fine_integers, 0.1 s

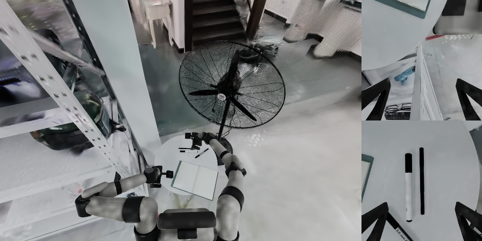R 582 -72 95, 9 47 -88, 99 -10 6, 89. L 295 178 131, -1 0 -100, -100 2 1, 89. Camera -73 2 1182, 64 1 -77, -3 -100 -3
58156,-7159,9525,-20559,-18930,-5733,8934,29532,17777,13087,21938,-22351,-47,8906

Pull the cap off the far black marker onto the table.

58165,-7157,9532,-20568,-18930,-5705,8661,29532,17777,13087,21938,-22351,-47,8621
